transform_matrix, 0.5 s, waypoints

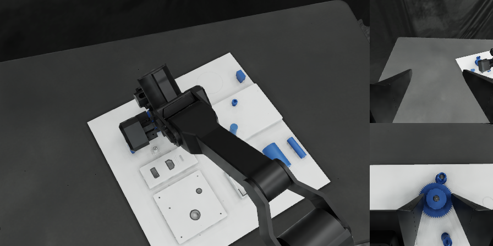R 534 -70 31, 56 14 -82, 25 -97 1, 45. L 354 252 291, 78 -1 -63, -1 -100 0, 86. Camera 156 -34 759, 43 -11 -90, -26 -97 -1
right matrix: 0.788 0.253 0.562 0.534 0.211 -0.968 0.139 -0.070 0.579 0.009 -0.816 0.031; gripper: 0.045
left matrix: 0.631 -0.007 0.776 0.354 -0.001 -1.000 -0.008 0.252 0.776 0.004 -0.631 0.291; gripper: 0.086

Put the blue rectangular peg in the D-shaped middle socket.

right matrix: 0.789 0.256 0.559 0.522 0.212 -0.967 0.144 -0.055 0.577 0.005 -0.817 0.064; gripper: 0.041
left matrix: 0.631 -0.007 0.776 0.354 0.000 -1.000 -0.009 0.252 0.776 0.005 -0.631 0.291
